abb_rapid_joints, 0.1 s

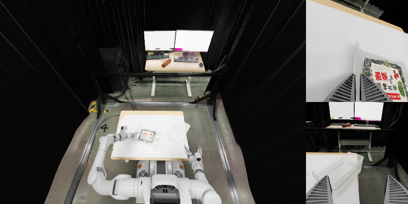R joints -144 5 10 -166 4 -25 6, 353 -272 182, 93 -3 -37, -2 -100 2, 119. L joints 67 54 0 -95 -75 62 -12, 545 267 32, 50 -53 -68, -21 -84 50, 9. Camera -86 36 1322, 64 4 -77, 3 -100 -3
T_ROB_R: MoveAbsJ [-143.6,5.0,9.7,-166.2,4.2,-24.5,6.4], vmax, fine, tool0;
T_ROB_R: g_MoveTo 119.1;
T_ROB_L: MoveAbsJ [67.3,54.3,-0.2,-95.4,-74.7,61.7,-12.3], vmax, fine, tool0;
T_ROB_L: g_MoveTo 9.5;

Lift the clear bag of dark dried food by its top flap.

T_ROB_L: MoveAbsJ [67.1,54.3,-0.4,-95.6,-75.4,62.1,-11.8], vmax, fine, tool0;
T_ROB_L: g_MoveTo 0.0;
